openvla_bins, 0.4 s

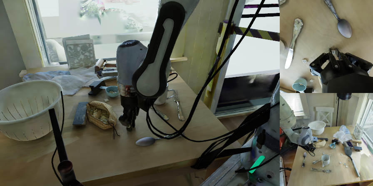R -36 134 796, 0 84 54, -45 48 -76, 23. Camera 558, 0 -84 -54

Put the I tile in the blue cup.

127 115 122 128 128 128 0
